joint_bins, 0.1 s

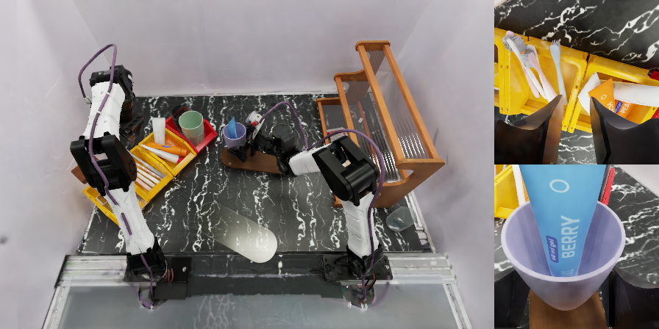R joints 33 123 63 57 -34 -1, 413 70 111, 40 91 -5, 91 -40 0, 71. L joints 11 125 124 -82 -23 -54, 415 422 150, 5 40 -91, 91 -39 -12, 25. Camera -123 11 849, 51 2 -86, 0 -100 -2

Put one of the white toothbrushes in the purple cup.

128 128 128 128 128 128 86 128 126 122 131 128 129 70
